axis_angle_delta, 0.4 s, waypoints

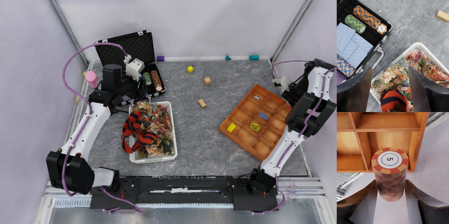R 357 -553 100, 0 0 -100, 75 -67 0, 39. L 368 179 247, 70 -48 -52, -57 -82 0, 52. Camera -155 38 960, 49 3 -87, 1 -100 -2

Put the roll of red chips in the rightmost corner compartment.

right position: -0.2 0.1 -0.1; rotation: 0.81 0.59 -0.02 0.5; gripper: 2.0
left position: 0.0 0.0 0.0; gripper: 5.3
